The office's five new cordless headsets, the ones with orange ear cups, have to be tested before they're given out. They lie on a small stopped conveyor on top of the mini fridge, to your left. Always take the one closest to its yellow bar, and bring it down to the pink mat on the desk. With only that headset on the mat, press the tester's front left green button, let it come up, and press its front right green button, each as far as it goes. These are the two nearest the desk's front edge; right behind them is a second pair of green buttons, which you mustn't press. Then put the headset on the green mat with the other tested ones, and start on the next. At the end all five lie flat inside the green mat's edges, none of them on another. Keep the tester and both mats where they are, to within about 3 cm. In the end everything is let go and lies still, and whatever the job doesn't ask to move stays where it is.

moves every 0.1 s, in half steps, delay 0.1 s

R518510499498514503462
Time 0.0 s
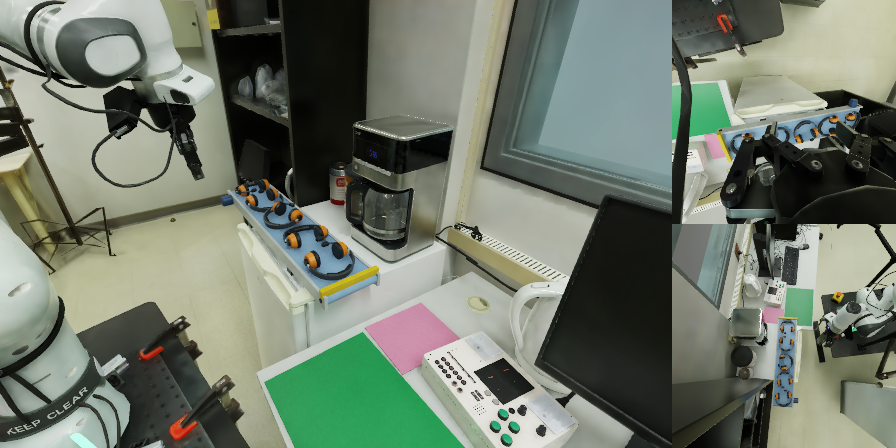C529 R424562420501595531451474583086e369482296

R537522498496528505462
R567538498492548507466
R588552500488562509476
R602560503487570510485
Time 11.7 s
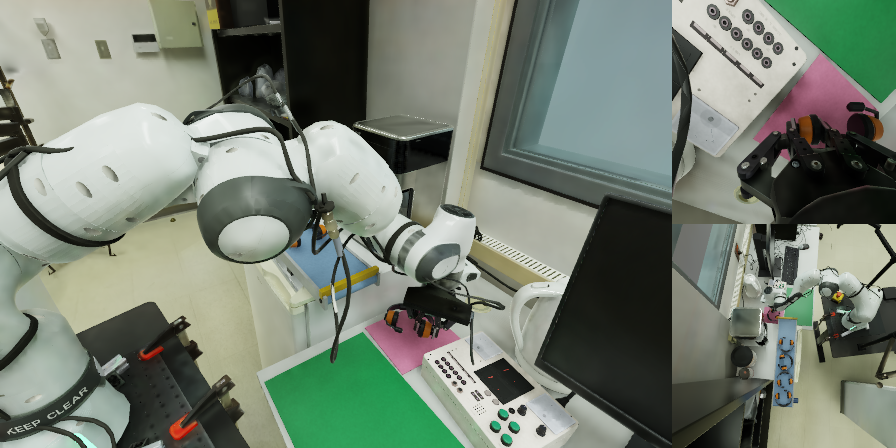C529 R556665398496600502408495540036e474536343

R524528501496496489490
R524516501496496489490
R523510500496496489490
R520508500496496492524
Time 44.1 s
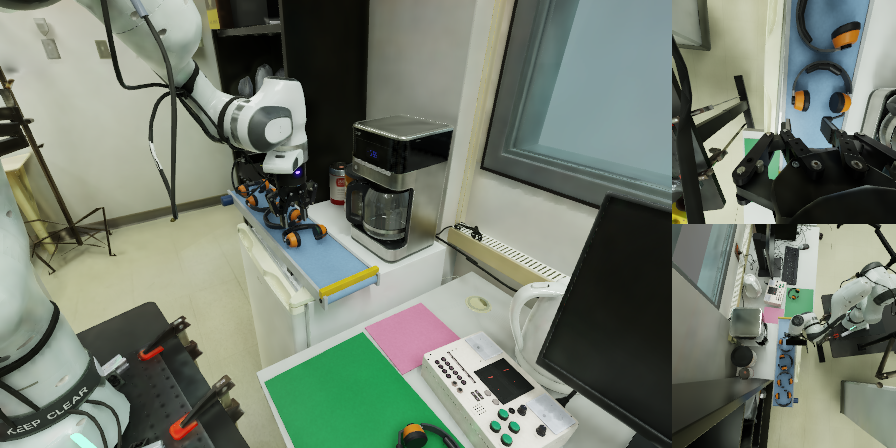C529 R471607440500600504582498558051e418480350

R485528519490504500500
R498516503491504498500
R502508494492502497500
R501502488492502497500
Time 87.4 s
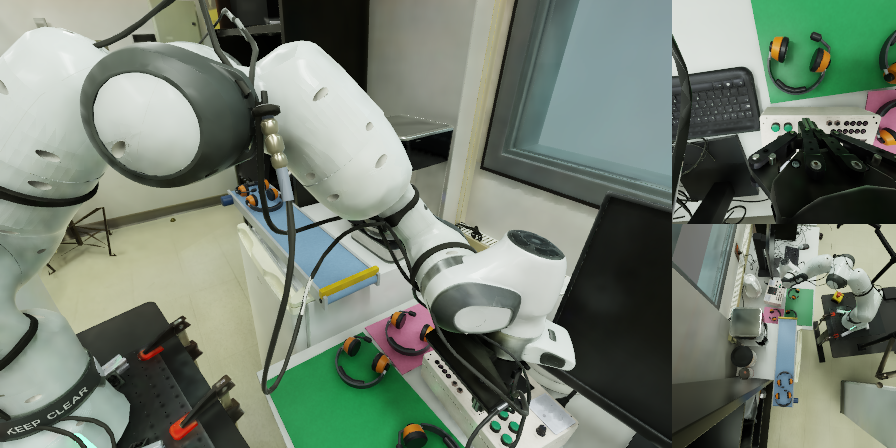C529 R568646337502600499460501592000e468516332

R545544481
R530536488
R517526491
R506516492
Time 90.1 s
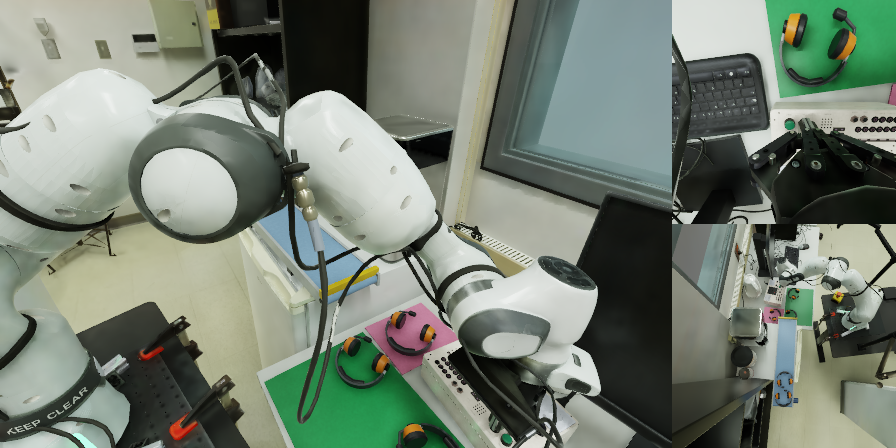C529 R573653336499600500459500591000e472525331

R496550499
R494552498
R493556500
R493556500
R493556500
R493556500
R493556500
R493556500
R493556500
R493556500
R493556500
R494512498
R496468499
R499466494
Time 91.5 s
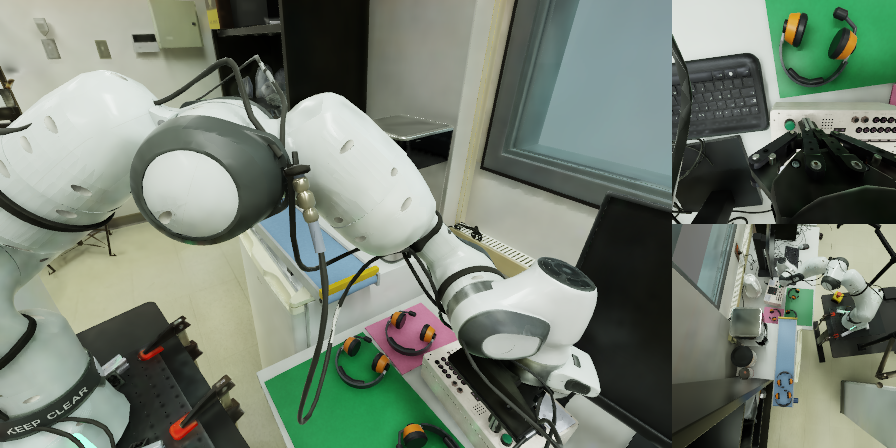C529 R573652336499600500459500591000e472525331

R500466490
R503478477
R508488466
R511498463
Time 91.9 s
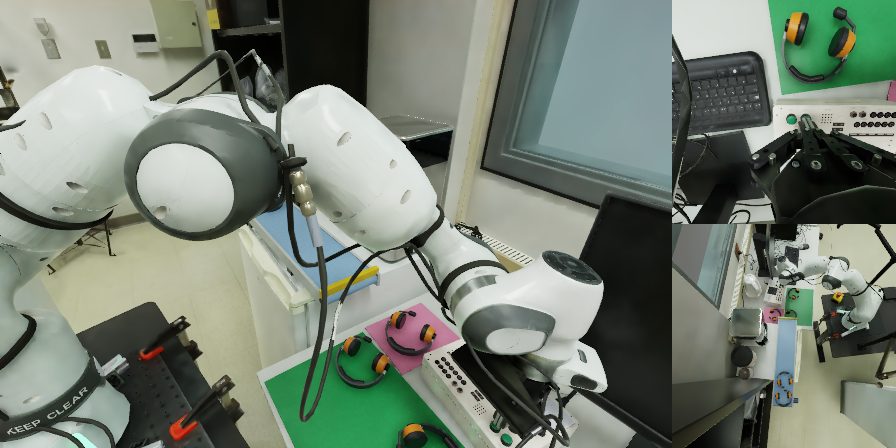C529 R574650334500600500459500591000e472524330

R515508464
R511520476
R508528486
R505528494
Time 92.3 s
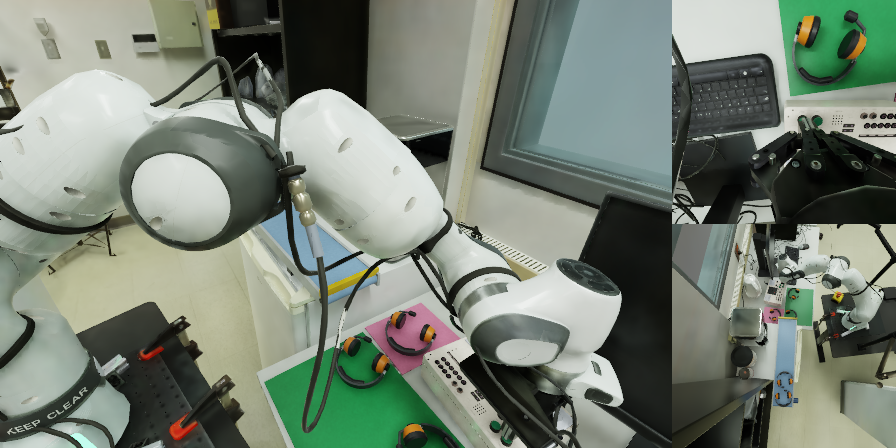C529 R575652330499600500459500591000e473526329

R506524499
R507518498
R506518499
R504522498
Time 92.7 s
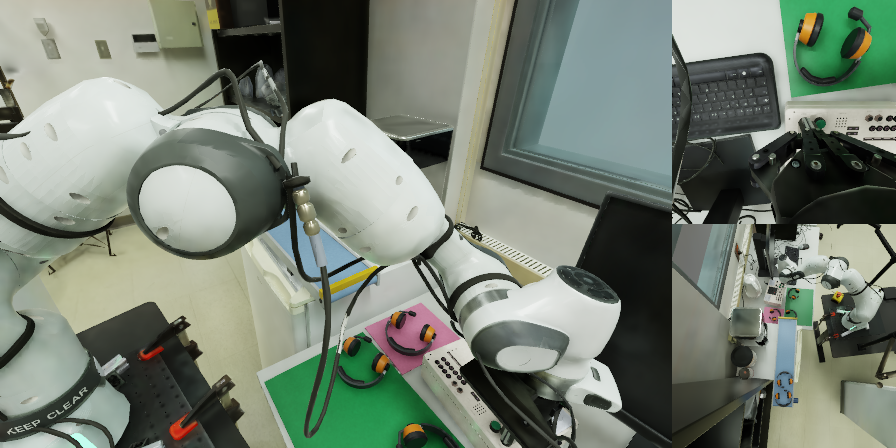C529 R575653330499600500459500591000e474528329

R504526498
R502530497
R501532498
R500538497
R498544499
R497548498
R497552498
R494552498
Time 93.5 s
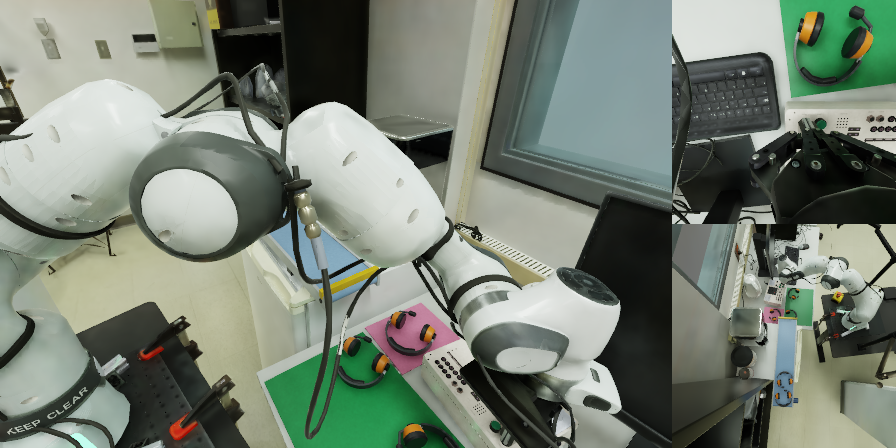C529 R575653330499600500459500591000e474528329

R494556498
R494556498
R494556498
R494556498
R494556498
R494556498
R494556498
R494556498
R494556498
R494516498
R494476498
R486458499
R479440501500498497500
R444446533500492500500
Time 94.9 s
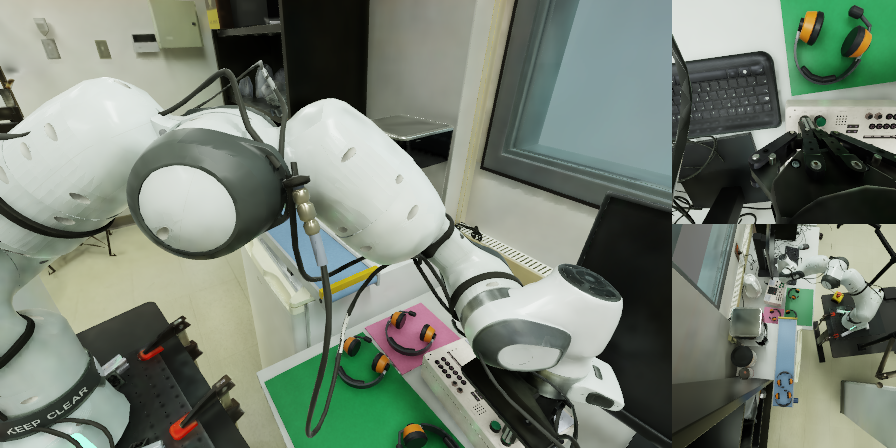C529 R576650330500600500459500591000e473525329

R413456564500488500500
R389472604499484502540
R380484630498482499540
R401490648497472498540
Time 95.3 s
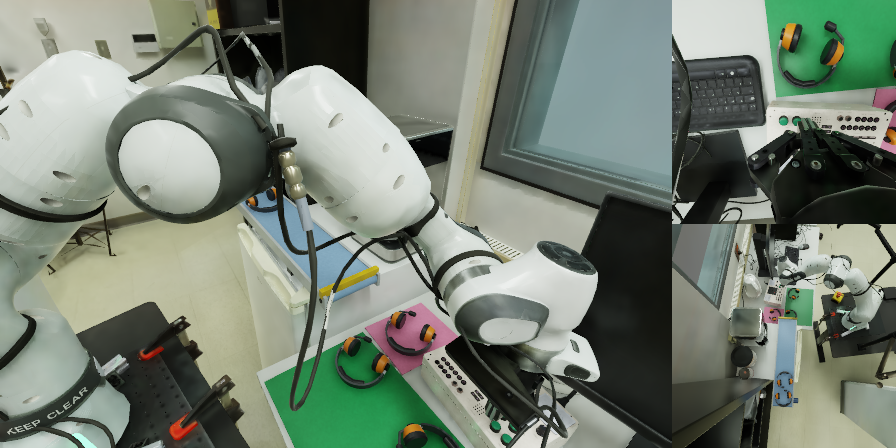C529 R567647343498600502452498588012e469518333

R424490654495462496538
R456490655495454496529
R480490654495448494520
R497494652495446494511
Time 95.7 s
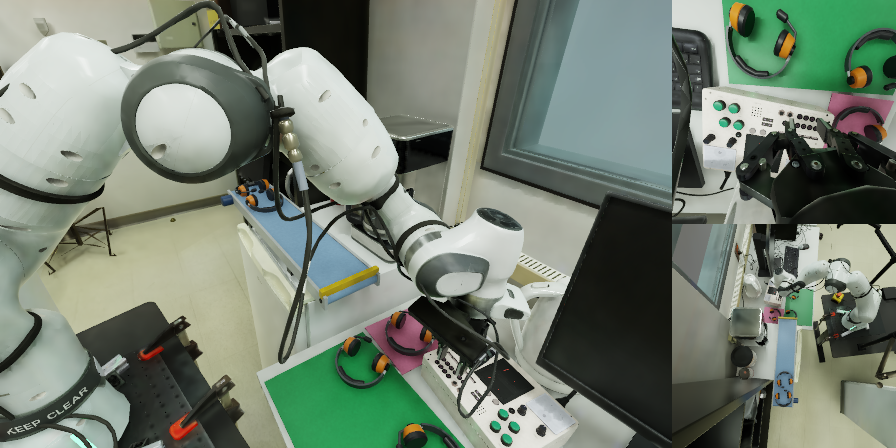C529 R558647370498600503436497576049e466515342

R511500653495444494500
R518524637494454495500
R520548624494466498500
R521558587494480498500
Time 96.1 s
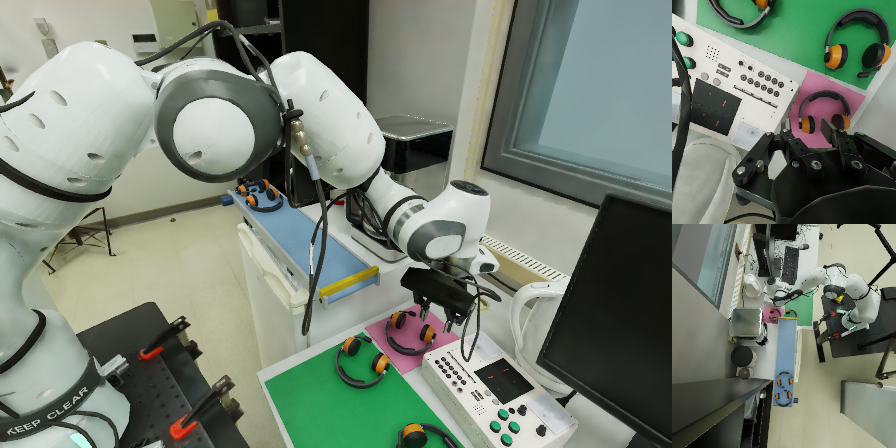C529 R557647393499600503420497560051e466520350

R523560558492488497500
R523542526494494495500
R521524506494496495500
R516508495494498495500
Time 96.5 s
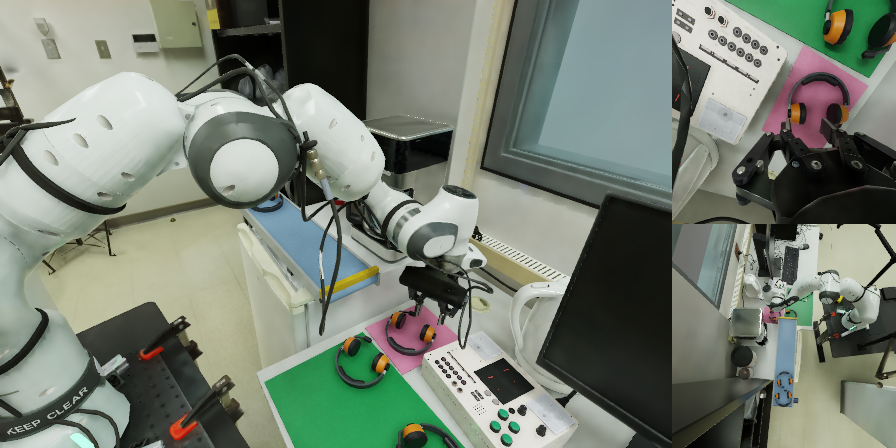C529 R558655402498600503417497556051e468528354

R513498493494498495500
R510496490492498497500
R507498490492498497500
R506500492494498498500
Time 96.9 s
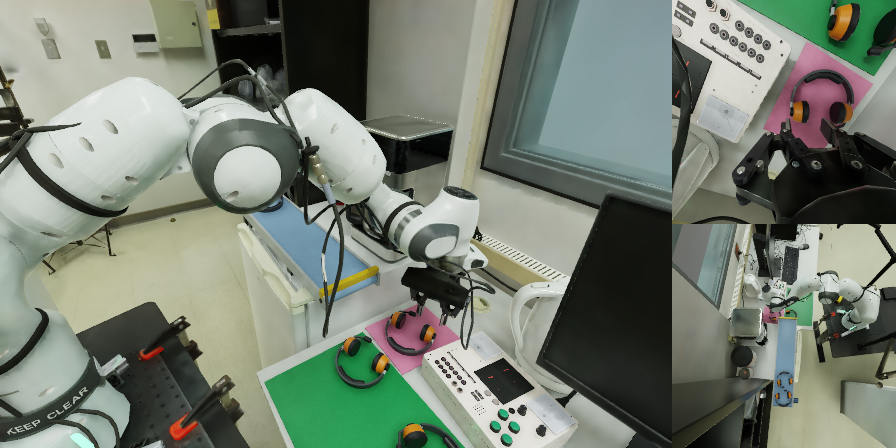C529 R559654401499600502416498555051e468530354

R504502495
R502502497
hold
hold
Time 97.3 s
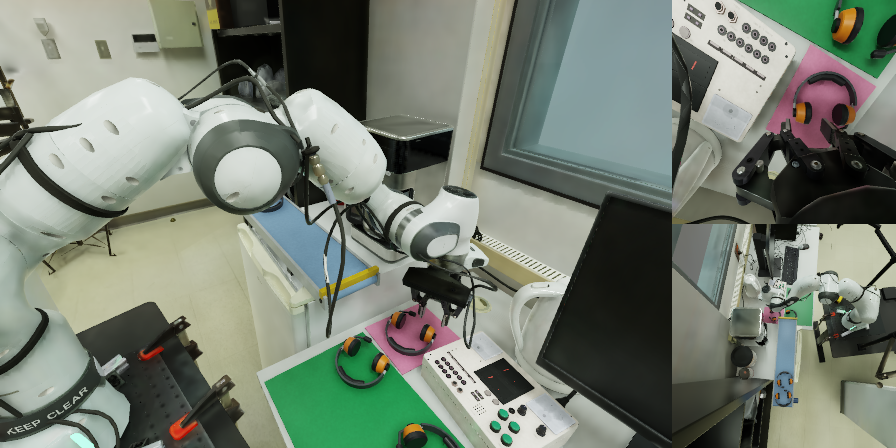C529 R560654400500600500416500555051e468530354

hold
hold
R497514500
R496528499500502500500
R496544499
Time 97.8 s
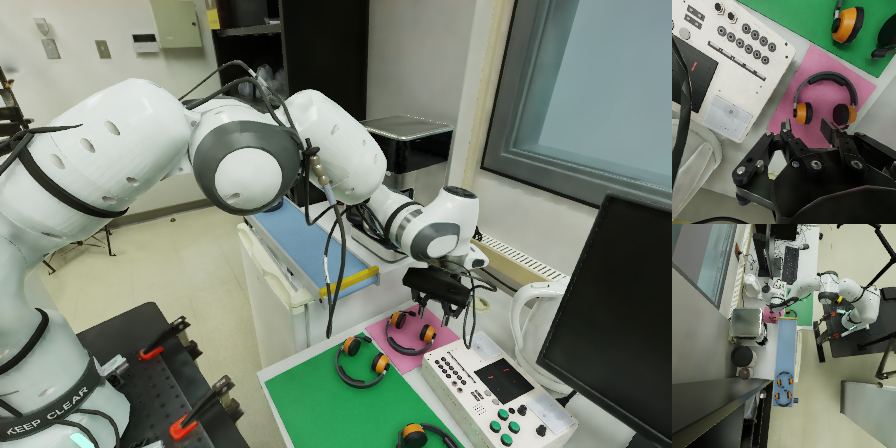C529 R560655400499600500417500555051e468531355

R498556499501504498500
R503560502
R508562503
R511552506
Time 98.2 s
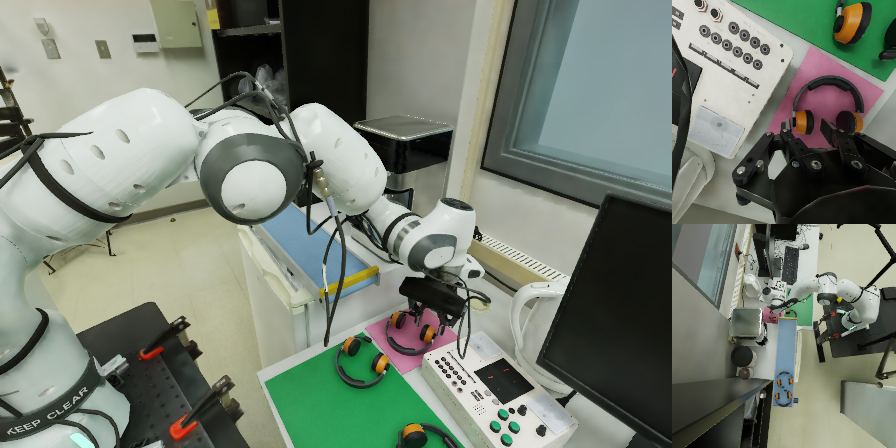C529 R558663399498600499417499556051e469535355

R512540507
R511524509
R511512509
R511504509
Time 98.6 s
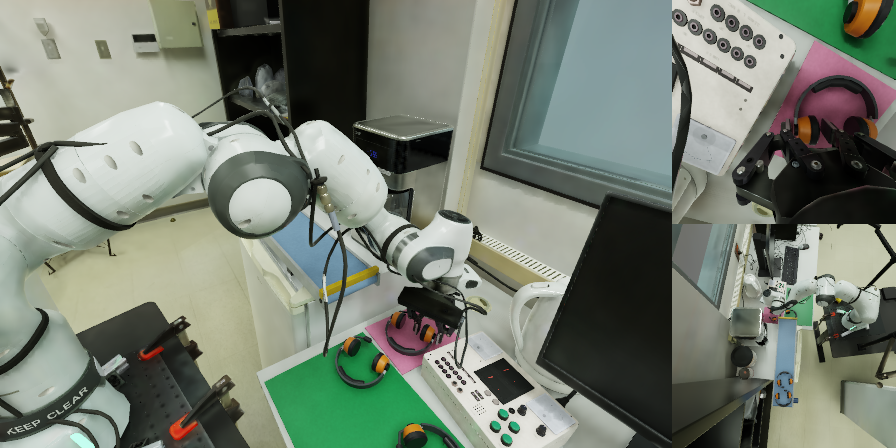C529 R558668399498600499418499557051e470539356

R511500506
R509500505
R508502503
R505502504502500497460
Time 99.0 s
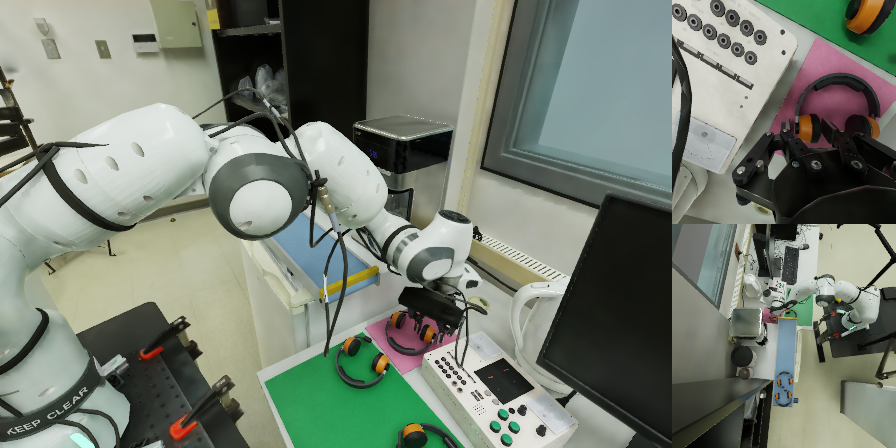C529 R559668400499600499418500557049e470539356

R502502504501500498460
R500500503501500498460
R499498502500500500463
R499490502500500500464
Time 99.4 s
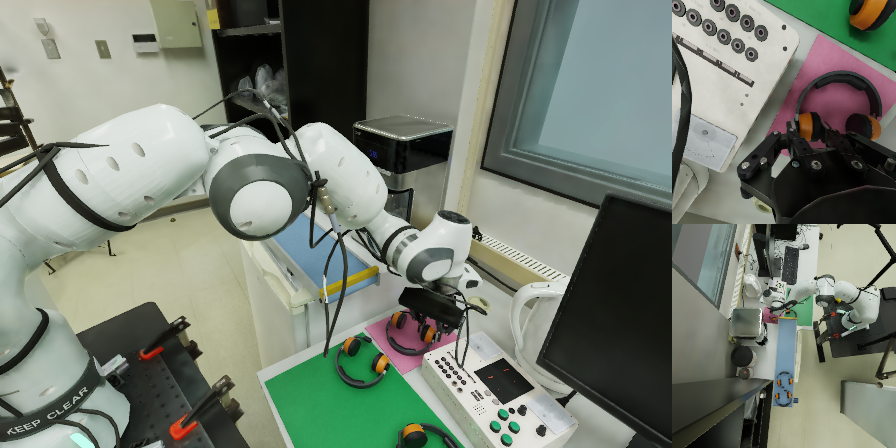C529 R559668400500600500417500556036e470539356

R497484500500500500464
R496456499500500500464
R494430498
R486384492
R475346486
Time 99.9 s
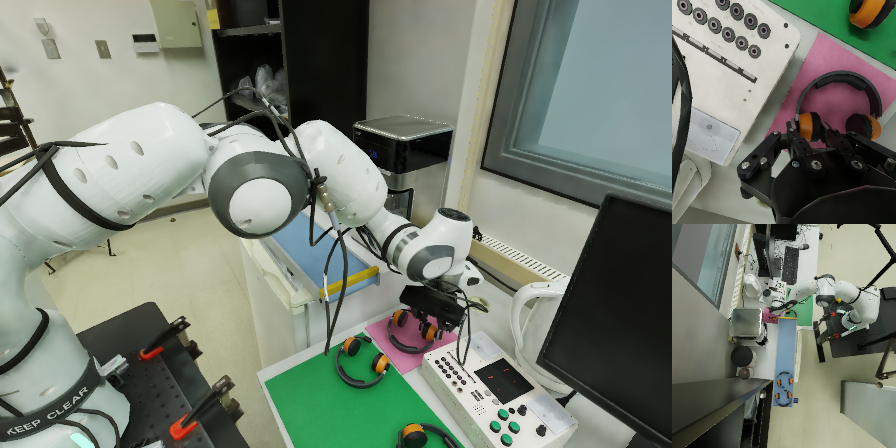C529 R561664401502600500417501556036e469535355

R440350446499516504490
R407368408500532507490
R375412371500550510490
R358448353501560508490
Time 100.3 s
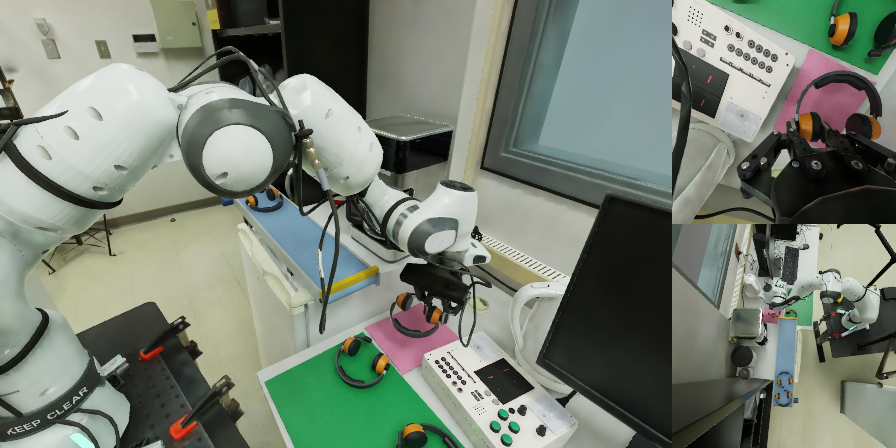C529 R556647391502600499427503568036e464519352

R349470346502566507490
R346480349504570505490
R350482351505570504490
R358480353506570502490
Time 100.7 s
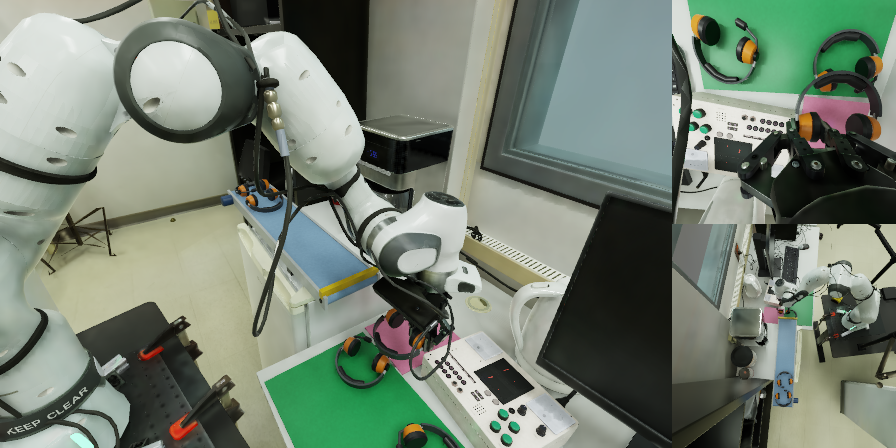C529 R543648371501600498450503587036e458506346

R372486351506570502490
R386494349506570502490
R405510364506558502490
R423522380504544501490
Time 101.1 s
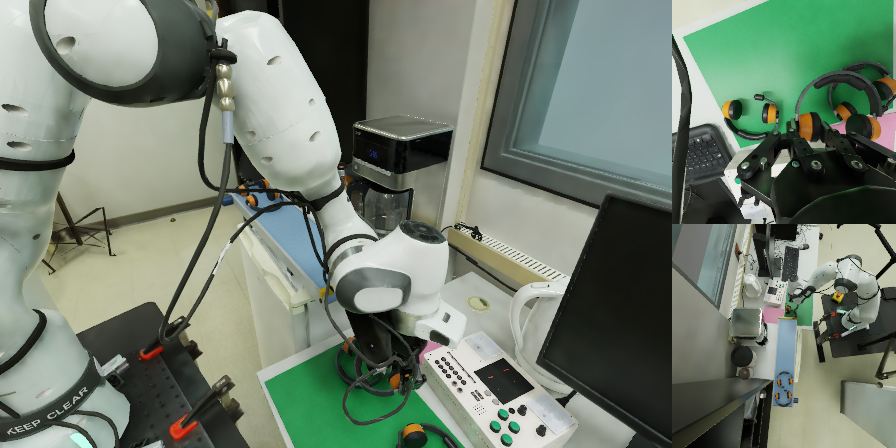C529 R528651345500600498485502599036e455499340

R441526419504526501490
R457524451504514501490
R471512482504506501490
R480504500504502501490
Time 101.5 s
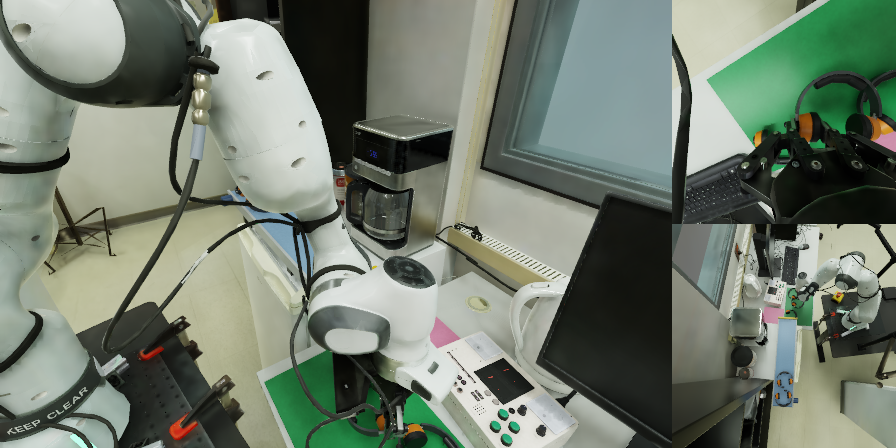C529 R523655335500600497493503600036e455499336

R485498509506500502490
R487494510507500500490
R487494510507500500490
R487494510
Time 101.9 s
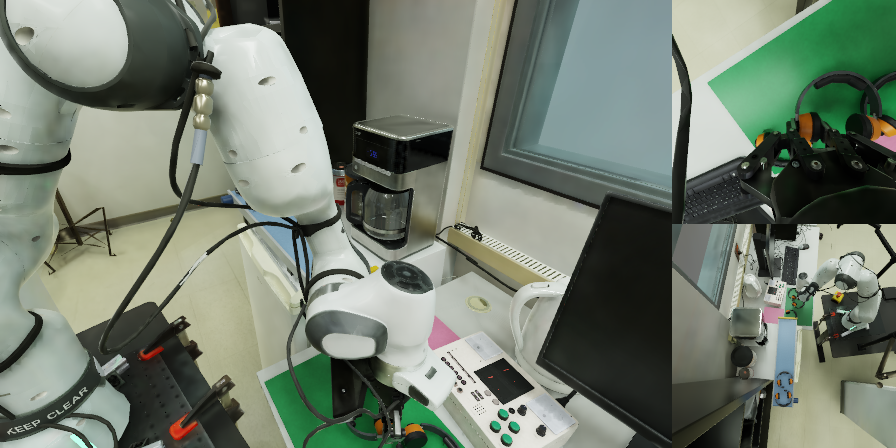C529 R523656336500600498494502600036e456499336

R488494506
R489492501
R492490501
R494490501
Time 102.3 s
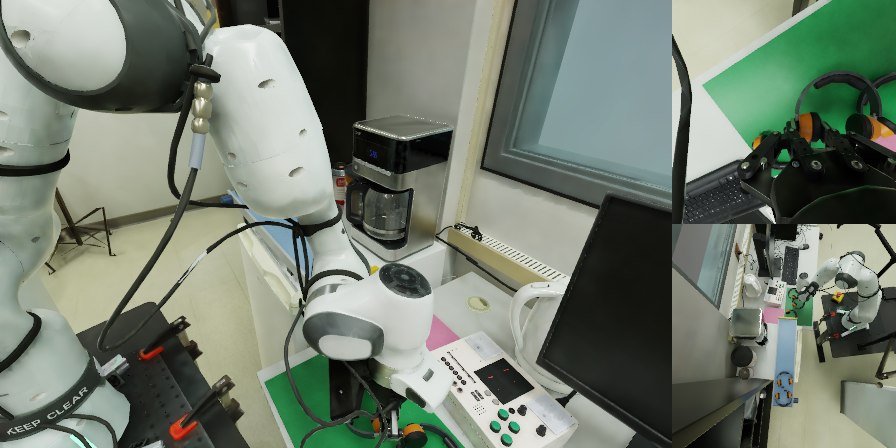C529 R522656336500600500494500600036e456499335

R496490502
R499494502
hold
hold
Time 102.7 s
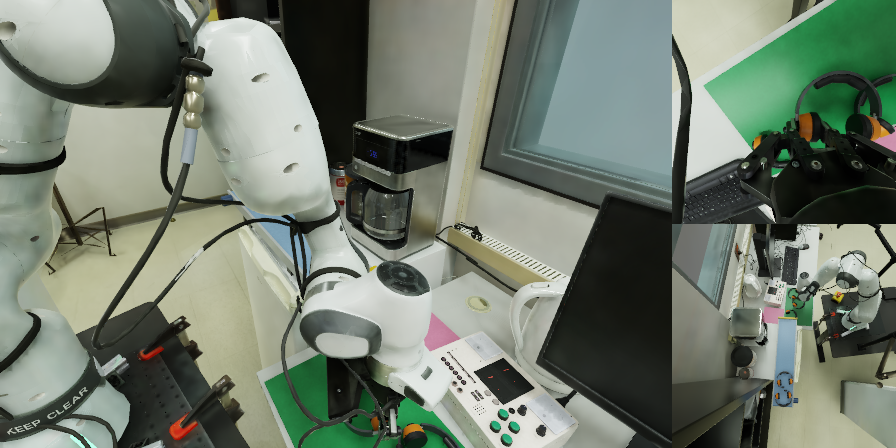C529 R522655336500600501494499600036e455498334

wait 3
R498520499
R495536496
R495556496
R498572496497502500490
